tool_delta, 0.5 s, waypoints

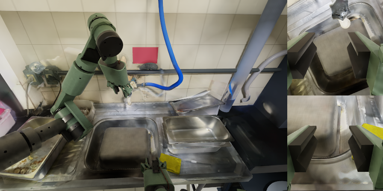R 53 631 333, -5 58 82, 100 0 6, 36. L -96 371 520, 5 92 39, 92 11 -38, 37. Base. Camera 836, 1 60 80, 100 -2 0

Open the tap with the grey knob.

R500500500500500500501 L543506509491475554502
